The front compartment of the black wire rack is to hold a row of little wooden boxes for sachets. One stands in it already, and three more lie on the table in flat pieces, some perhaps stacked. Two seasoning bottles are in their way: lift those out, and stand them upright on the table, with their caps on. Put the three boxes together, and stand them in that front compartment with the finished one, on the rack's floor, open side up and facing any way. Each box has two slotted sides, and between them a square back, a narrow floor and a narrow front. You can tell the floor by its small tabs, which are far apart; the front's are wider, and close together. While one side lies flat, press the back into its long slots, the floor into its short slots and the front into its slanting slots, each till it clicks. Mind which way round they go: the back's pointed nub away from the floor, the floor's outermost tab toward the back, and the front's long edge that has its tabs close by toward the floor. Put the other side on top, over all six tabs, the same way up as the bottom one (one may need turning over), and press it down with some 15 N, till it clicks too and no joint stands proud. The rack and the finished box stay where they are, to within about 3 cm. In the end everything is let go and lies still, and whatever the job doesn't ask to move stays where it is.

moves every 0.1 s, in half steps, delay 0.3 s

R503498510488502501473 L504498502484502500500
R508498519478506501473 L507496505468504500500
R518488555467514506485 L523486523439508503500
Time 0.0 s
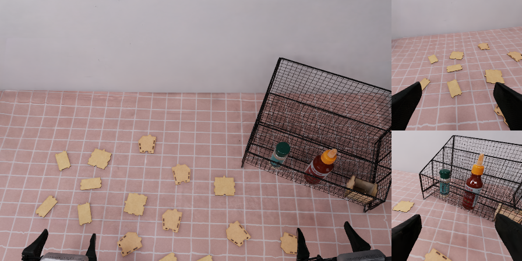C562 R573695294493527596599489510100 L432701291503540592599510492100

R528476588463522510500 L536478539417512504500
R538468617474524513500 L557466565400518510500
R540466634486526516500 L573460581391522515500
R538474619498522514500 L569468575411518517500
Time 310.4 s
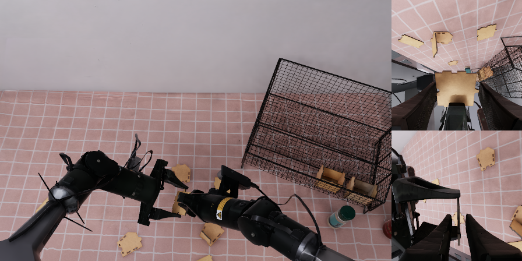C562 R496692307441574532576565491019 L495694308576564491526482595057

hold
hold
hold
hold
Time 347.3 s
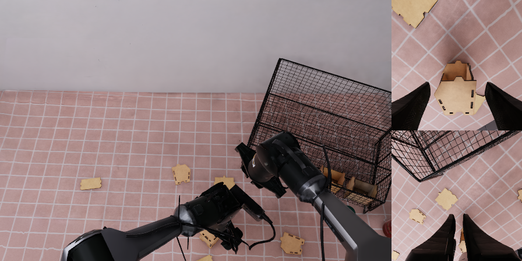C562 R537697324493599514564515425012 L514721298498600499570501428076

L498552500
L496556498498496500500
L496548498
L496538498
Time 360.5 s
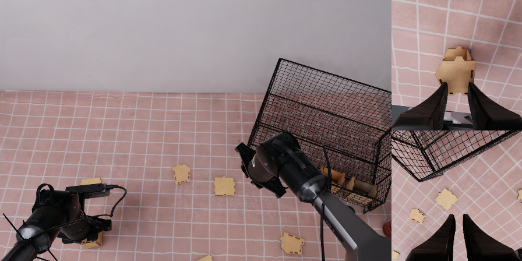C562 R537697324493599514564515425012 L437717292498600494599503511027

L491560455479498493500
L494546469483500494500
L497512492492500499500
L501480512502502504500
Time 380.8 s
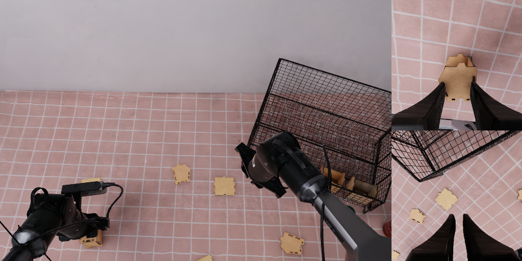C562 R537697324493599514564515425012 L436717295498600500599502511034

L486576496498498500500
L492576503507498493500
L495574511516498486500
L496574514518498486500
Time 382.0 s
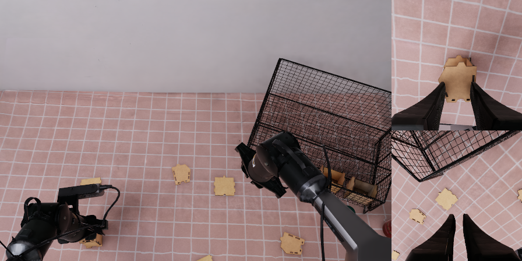C562 R537697324493599514564515425012 L435717295502600507599497512034

L503480506488500501500
L500474504490500499500
L498472502492500499500
L496478500496500500535
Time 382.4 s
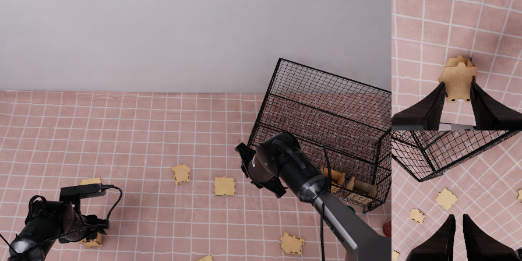C562 R537697324493599514564515425012 L435717295500600504599500512034

L496482503500502500535
L498486504500502500521
L499486506
L499486506
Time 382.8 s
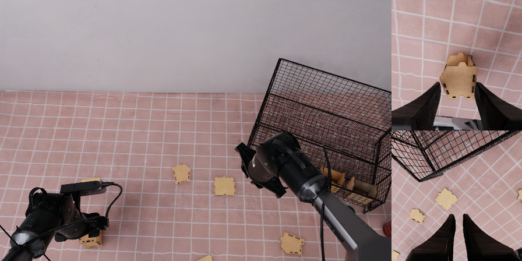C562 R537697324493599514564515425012 L435716294500600499599501512065

L499486506
L499490506
L500492504
L500496502
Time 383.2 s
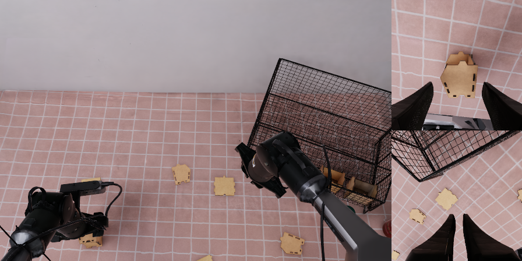C562 R537697324493599514564515425012 L435716294500600499599501512067

hold
hold
hold
hold
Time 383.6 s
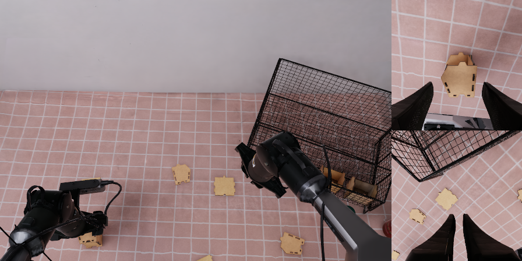C562 R537697324493599514564515425012 L435715295500600499599500511067

hold
L499504506
L501506512
L500514516
L502522516
L503524512
L503522508502500498500
L502516504
L502514500
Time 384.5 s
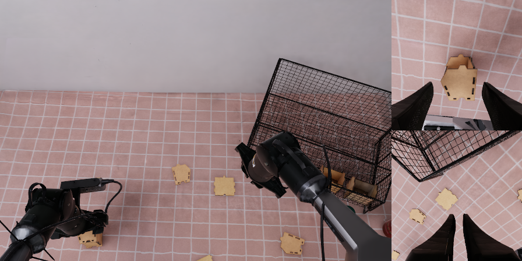C562 R537697324493599514564515425012 L435716296499600498599501511067

L502512498
L504512498
L504512498
L504510498
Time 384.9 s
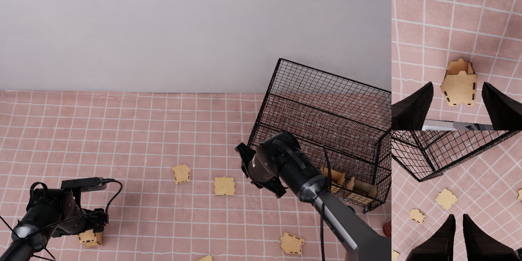C562 R537697324493599514564515425012 L435717297499600500599501510067

L502508498498498500474
L502506498500500500474
L502504500500500500486
L500502500500500500491
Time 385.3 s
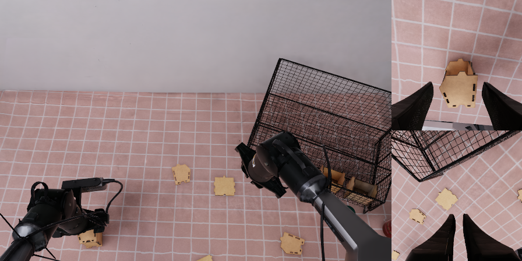C562 R537697324493599514564515425012 L435718297500600500599500511056

L500502500500500500491
L500502500500500500491
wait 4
L500500500
L500498498
L498492498
L496484498
L496480498
L498474496498498502490
L498476500
L498478500
L498480502
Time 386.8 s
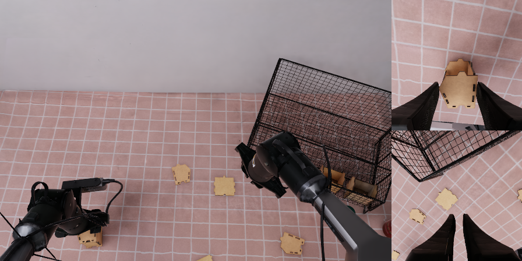C562 R537697324493599514564515425012 L435718297500600499599500511051

L498480502
L496482502
L496482502
L498486502
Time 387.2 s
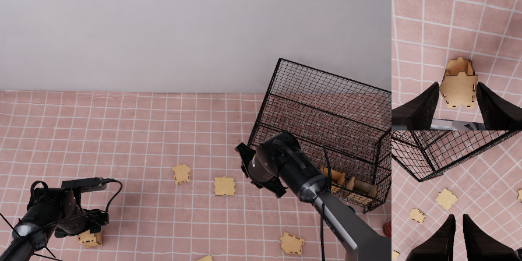C562 R537697324493599514564515425012 L435717297500600498599500512051

L498490502
L498496500
hold
hold
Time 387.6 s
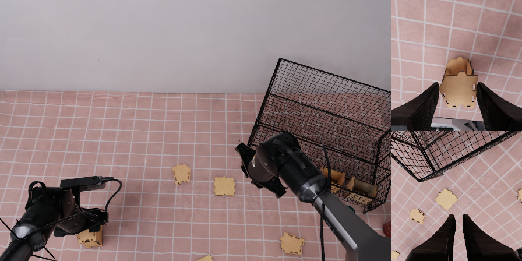C562 R537697324493599514564515425012 L435715297500600499599500512051

hold
L500504500
L500506502
L502512502
L502516502
L502518500
L502520498500502500490
L502518498
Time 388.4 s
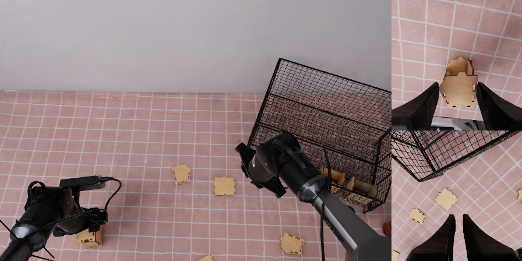C562 R537697324493599514564515425012 L435715297499600499599501512051

L502516498
L502514498
L502512498
L502512498
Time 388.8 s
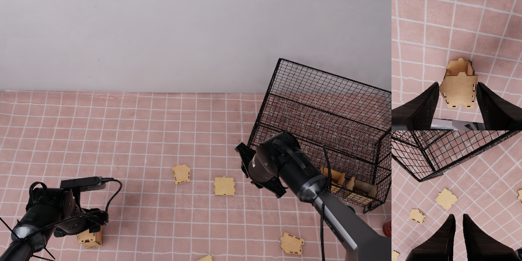C562 R537697324493599514564515425012 L435716297499600500599501512051

L502512498
L502510498
L502506500
hold
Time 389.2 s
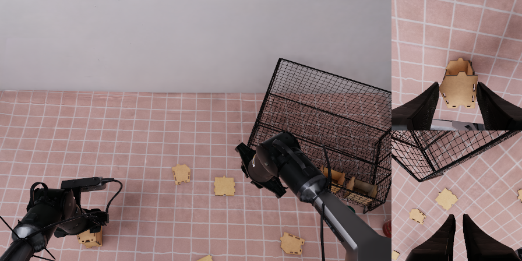C562 R537697324493599514564515425012 L435717297499600500599501512051

hold
hold
hold
hold
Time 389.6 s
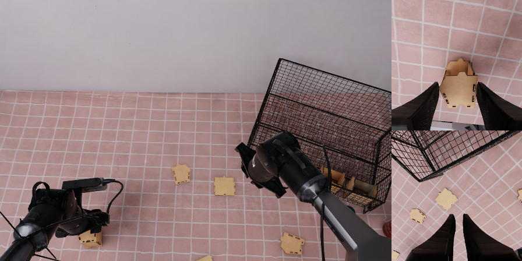C562 R537697324493599514564515425012 L435718297499600500599501511051

L500502500
L498504500
L498506500
L498508498
L497512496498500502490
L497514494
L497518494
L497520492496500502490
L497520492
L497520492
L497520492
L497518492
L497518492
L497518492
L497518492
L497518492
L497520492
L497520492
L497518492
L497518492
L497518492
L497518492
L495524489
L495530487494500501490
L494540487494498501490
L492548487494498503490
L490554485492498503490
L490562481492498503490
L489564478490498503490
L489570478490498503490
L489570478489500505490
L490570481487500505490
L490570483487500506490
L490570483487500506490
L490570485487500506490
L490570487489500505490
L490570487490498503490
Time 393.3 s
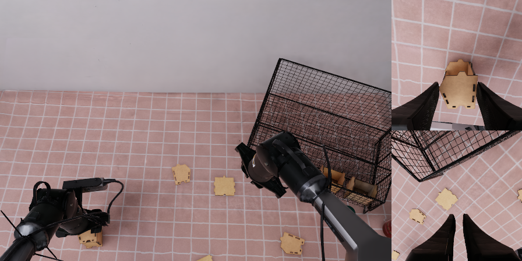C562 R537697324493599514564515425012 L435718297499600499599501511051

L489570489492498501490
L491570491492500497490
L491568491495500495490
L491568489494500497490
L492568487494500499490
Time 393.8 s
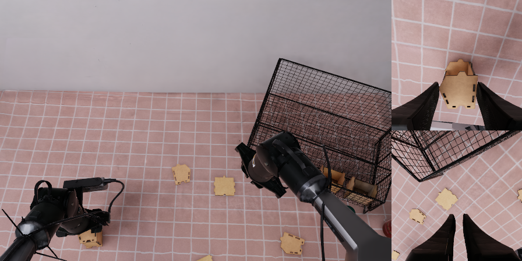C562 R537697324493599514564515425012 L435718297499600499599501511051

L490568479492500501490
L491570473492500503490
L491566471491500505490
L492564467491500507490
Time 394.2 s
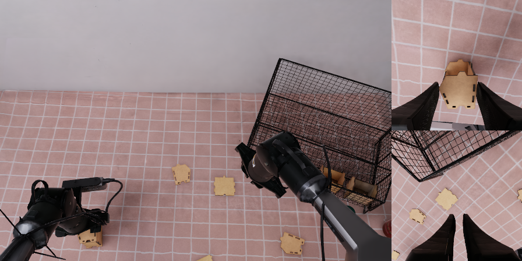C562 R537697324493599514564515425012 L435718297500600499599500511051

L493544477493500505490
L496524485496500503490
L497514490496500502490
L498504496498500500490
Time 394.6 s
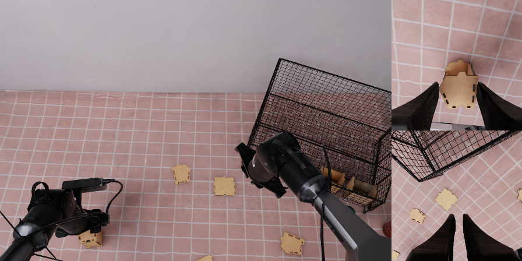C562 R537697324493599514564515425012 L435718297500600500599500511051

L499506494
L497510490
L495514489494498501490
L495514487494498501490
L495514487494498501490
L497514488494500501490
L497514488494500501490
L497514488494498501490
L497514488494500501490
L497514488494500501490
L497514488494500501490
L497514488494498501490
L497514488494500501490
L497508492
L497502496498500502490
L497500496498500502514
L498498498500500502514
L496496498500500502510
L496494498
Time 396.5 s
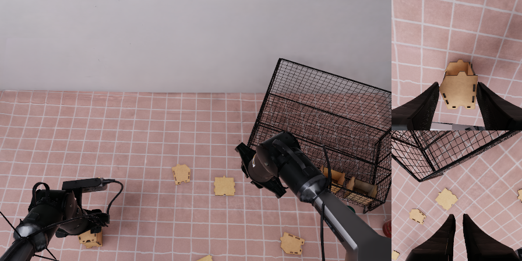C562 R537697324493599514564515425012 L435718297499600500599500511054

L496488498
L496482500
L498482496
L501482494
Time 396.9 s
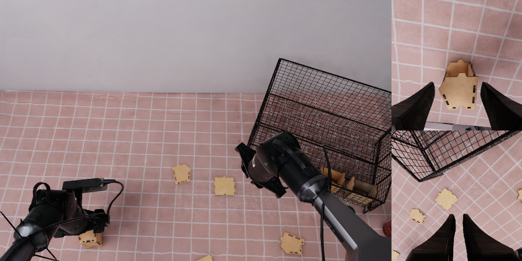C562 R537697324493599514564515425012 L435718297499600500599501511063

L504486484500498498462
L509488475498498498462
L509492475498498498476
L507496479498498498495
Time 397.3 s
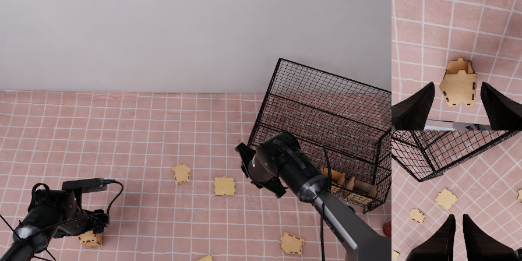C562 R537697324493599514564515425012 L435717297499600500599501510050

L504498486
L503500492
L504502497
L504504498
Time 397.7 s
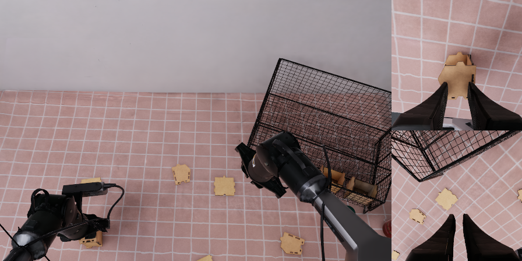C562 R537697324493599514564515425012 L436717294499600500600501510027

L502506496
L503508494
L503510492498498498500
L501510490496498498500
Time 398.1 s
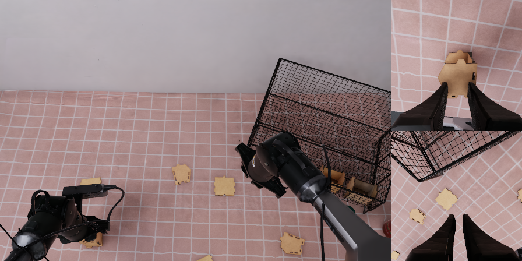C562 R537697324493599514564515425012 L436717293499600499600501510027

L501510490
L501510490
L503510490
L503510490
L503510490
L503510490
L503510490
L501510490
L501510490
L503510490
L503510490
L503510490
L501510490
L500518486494496499500
L498528482494496499500
L495544475490496501500
L491558471488496503500
L490566467486496502500
L489576460483496504500
L488576452485496504500
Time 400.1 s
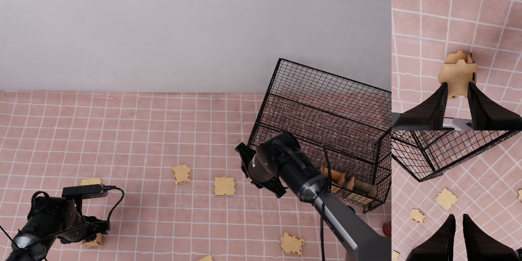C562 R537697324493599514564515425012 L436717293499600500600501510027

L488576446487496505500
L489576444488496503500
L489576440484496502500
L489576442482496498500
L491576442481496494500
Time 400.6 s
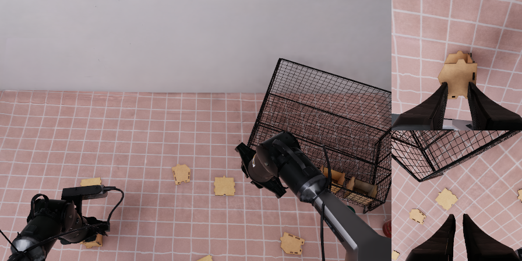C562 R537697324493599514564515425012 L436717293499600503600501510027

L492576453477496493500
L492576463472496495500
L493576475470496498500
L492576485470496500500
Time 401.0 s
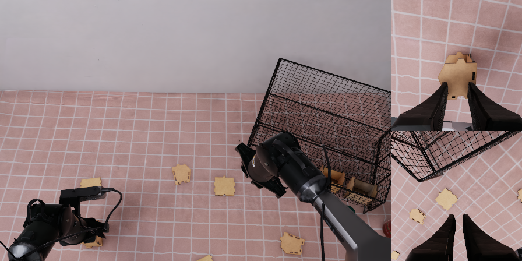C562 R537697324493599514564515425012 L436717293502600506599498510027

L494576485473496507500
L494576483478496513500
L493576477484496516500
L491576471490498519500
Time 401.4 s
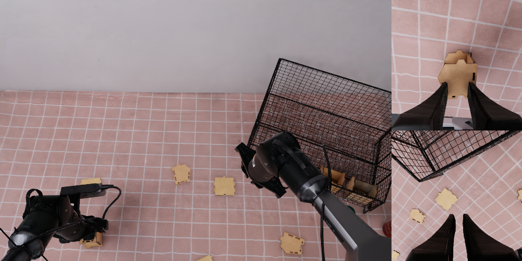C562 R537697324493599514564515425012 L436717293503600496599498510027

L489576456492498515500
L487578444494498513500
L487578440494498503500
L487578438491496495500
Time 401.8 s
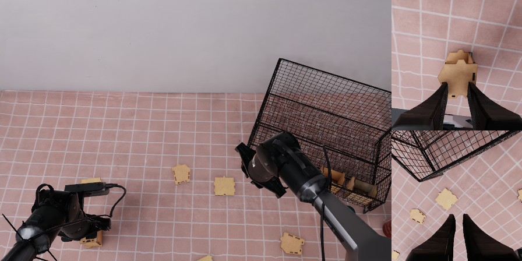C562 R537697324493599514564515425012 L436717293496600496599504510026

L487578442485496490500
L488576446482496486500
L489576458475496489500
L491576471473496493500
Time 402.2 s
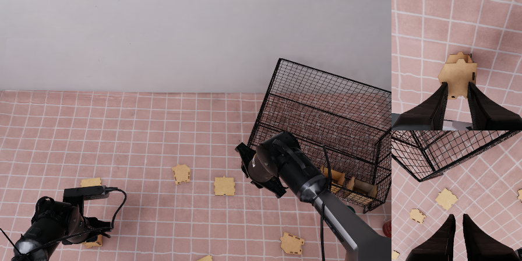C562 R537697324493599514564515425011 L436717293498600505599502510026

L492576479470498498500
L492578485471498503500
L492576483477498509500
L494576481482498516500
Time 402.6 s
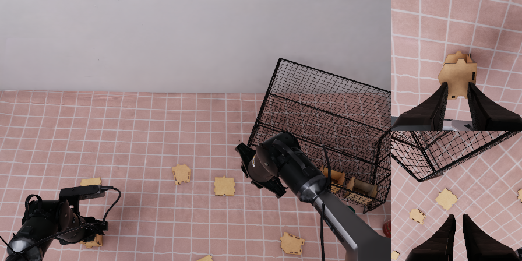C562 R537697324493599514564515425011 L436718293503600500599497511026

L491576471488498519500
L490576463492498519500
L488578452492498513500
L485578442495498511500
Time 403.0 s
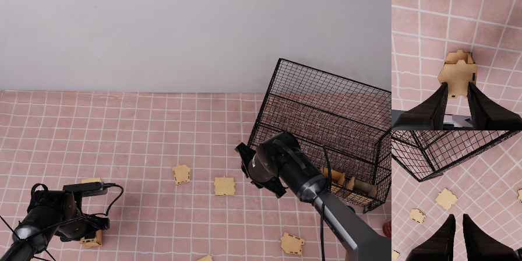C562 R537697324493599514564515425011 L436717293498600495599502511026

L486578446490498503500
L488578452484498498500
L492562467483498494500
L494546479485498492500
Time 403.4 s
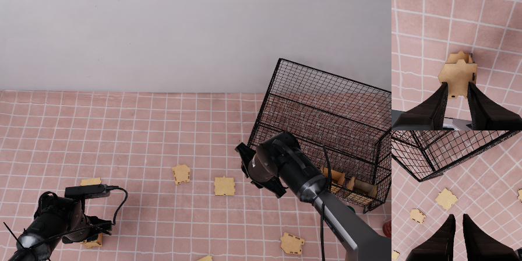C562 R537697324493599514564515425011 L436717293494600502599505511026

L499512490493498493500
L504478502499498494500
L499474506
L495476505
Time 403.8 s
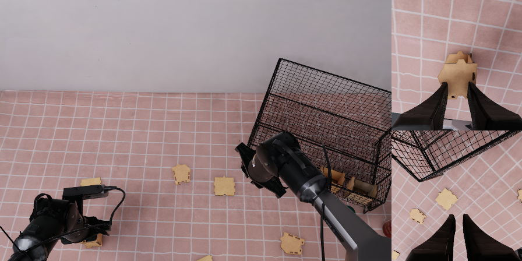C562 R537697324493599514564515425011 L436717293498600501599502511026

L495482511500498498540
L494488513500498498540
L497494510500498498528
L499494506500498498509
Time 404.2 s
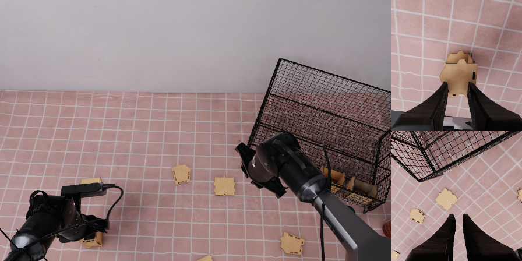C562 R537697324493599514564515425011 L435716294499600500599501511033

L502494502
L502494502
L502494502
L502494502
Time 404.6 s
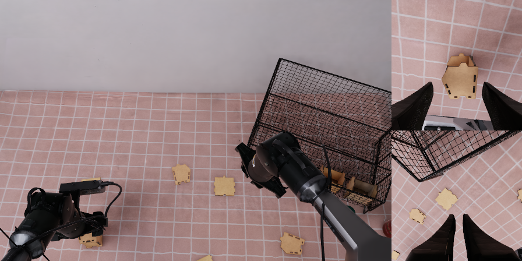C562 R537697324493599514564515425011 L435715295499600500599501511068

L502494502
hold
hold
hold
hold
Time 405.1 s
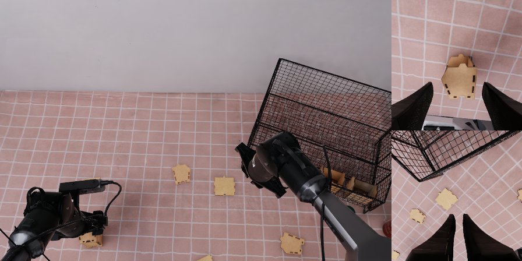C562 R537697324493599514564515425011 L435715295500600500599500512068

L500500500500478500460
L502500498500456500460
L502500496500422498473
L505502495498400500492
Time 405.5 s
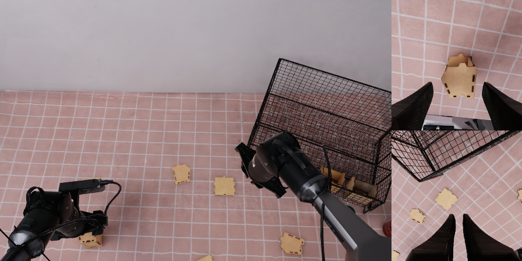C562 R537697324493599514564515425011 L435715295500600500599500513054

L505502495498384500500
L505502493498376500500
L503502494500384502500
L501504494500394502500
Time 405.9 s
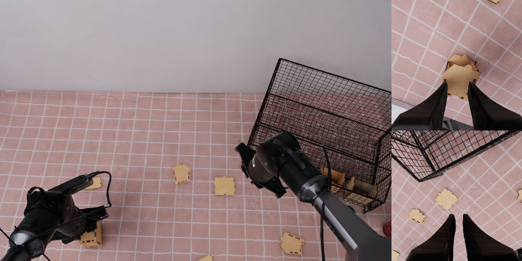C562 R537697324493599514564515425011 L436715295501600500580499559027

L498506496500430502500
L497510496500460502500
L496514498500486504500
L496516498
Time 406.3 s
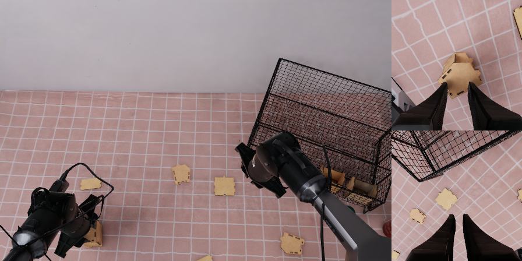C562 R537697324493599514564515425011 L437715295501600500532499595027

L497518496
L497520496
L495520493498500504500
L495518493
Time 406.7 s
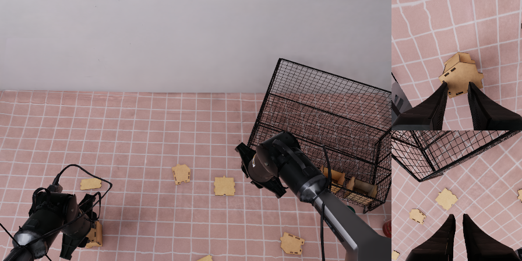C562 R537697324493599514564515425011 L437716294501600500526500597027

L495514495
L494512497
L494510497
L494510497
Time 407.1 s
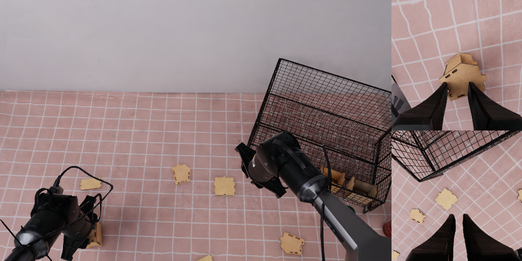C562 R537697324493599514564515425011 L437717293501600499525501597027

L494510497
L494508497
L496508498
L496508498
L496508498
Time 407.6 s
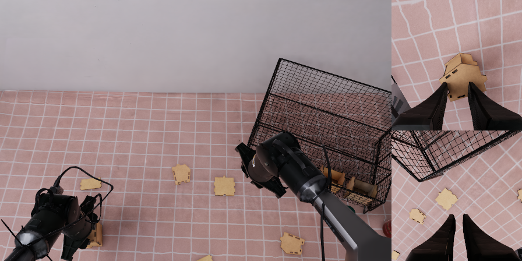C562 R537697324493599514564515425011 L437717294501600499525500597027

L496508498
L496508498
L496506498
L496508498
L496508498
L496508498
L493518489494502503500
L492530481488502503500
L488550468479502506500
L485566456471502507500
L484568462471500507500
L484574466473502509500
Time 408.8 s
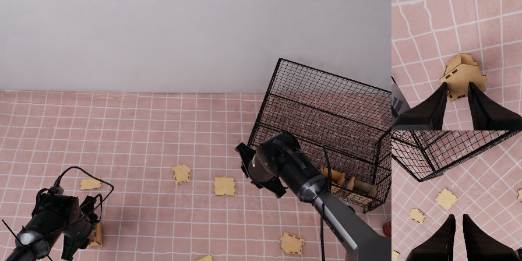C562 R537697324493599514564515425011 L437717294500600499525501597027

L487574474477502507500
L488574482481502506500
L488574482485502504500
L488576484487502505500
